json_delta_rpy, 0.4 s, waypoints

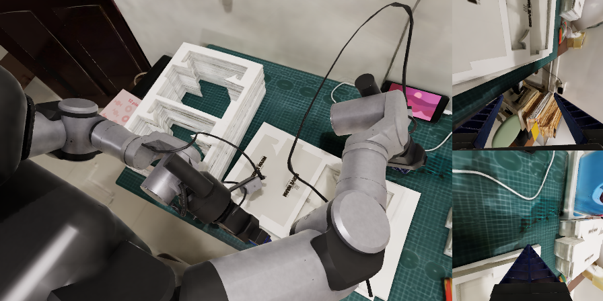R 497 -493 51, 22 -47 -86, 0 -88 48, 0. L 170 -268 90, -6 -75 -66, -6 -65 75, 103. Camera 105 -329 798, 31 33 -89, 47 -87 -16

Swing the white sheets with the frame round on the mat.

{"right": {"position": {"x": -3.0, "y": 0.6, "z": -24.6}, "rotation": {"roll": 0.7, "pitch": -0.5, "yaw": 0.5}}, "left": {"position": {"x": 2.9, "y": -0.6, "z": -24.6}, "rotation": {"roll": 0.6, "pitch": 0.1, "yaw": 0.1}}}
